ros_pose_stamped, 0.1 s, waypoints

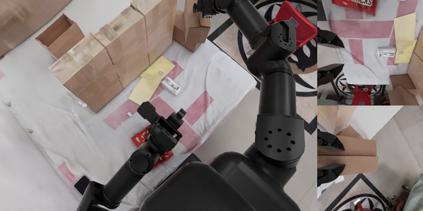R 563 -671 291, 43 -38 -82, -67 -74 0, 32. L 252 -214 285, 12 -56 -82, 0 -82 57, 37. Camera 170 -21 1101, 20 -19 -96, -68 -73 0
right_pose: {position: {x: 0.5633, y: -0.6713, z: 0.2913}, orientation: {x: 0.890, y: -0.343, z: 0.281, w: 0.107}}
right_gripper: {position: 0.0316}
left_pose: {position: {x: 0.2520, y: -0.2140, z: 0.2854}, orientation: {x: 0.953, y: 0.017, z: 0.060, w: 0.295}}
left_gripper: {position: 0.0374}

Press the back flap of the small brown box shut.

right_pose: {position: {x: 0.5658, y: -0.6690, z: 0.2820}, orientation: {x: 0.891, y: -0.340, z: 0.279, w: 0.109}}
right_gripper: {position: 0.0317}
left_pose: {position: {x: 0.2516, y: -0.2137, z: 0.2861}, orientation: {x: 0.953, y: 0.018, z: 0.065, w: 0.296}}
left_gripper: {position: 0.0379}
